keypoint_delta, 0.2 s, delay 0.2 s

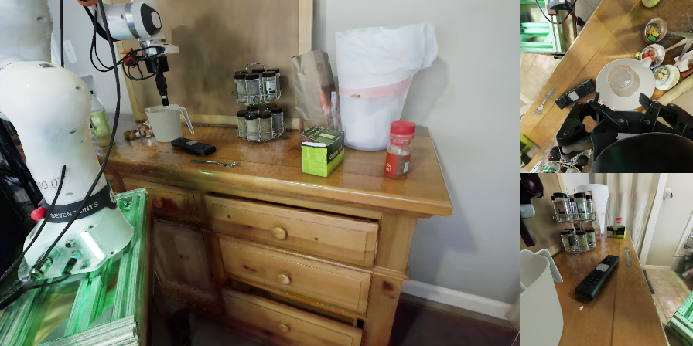R -375 210 1018, -1 100 -4, -33 4 94, 87. Camera 348, -4 46 88, 100 8 0

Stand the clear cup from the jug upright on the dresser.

R495502506502502510503498501
